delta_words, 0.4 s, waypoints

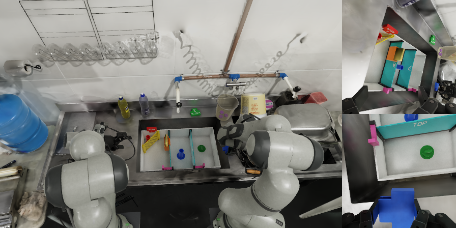R 360 1206 549, -11 99 -2, 6 3 100, 60. L -257 1082 539, 67 67 32, 61 -74 27, 88. Camera 1250, 0 83 56, 100 0 0

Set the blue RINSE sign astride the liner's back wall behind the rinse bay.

R left 34 up 22 away 1 tipnear 1 ccw 1 tipleft 10 close 39 L right 50 up 3 near 10 tipaway 2 cw 5 tipright 9
